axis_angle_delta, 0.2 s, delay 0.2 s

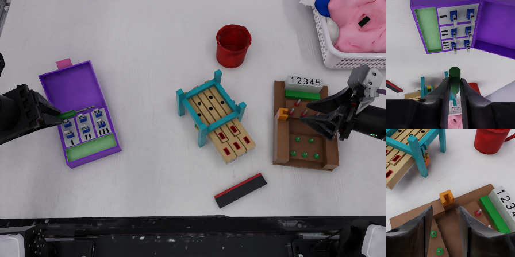R 289 -255 113, 50 83 -25, 85 -52 -1, 33. L 254 274 159, 21 -10 -97, 92 37 15, 12. Camera -3 6 699, 40 -1 -92, -1 -100 1

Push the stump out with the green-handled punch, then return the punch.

right position: 0.0 0.0 0.0; rotation: 0.73 -0.26 0.64 0.1; gripper: 3.2
left position: -2.8 -0.9 -8.5; rotation: -0.34 0.94 -0.07 9.7; gripper: 0.0
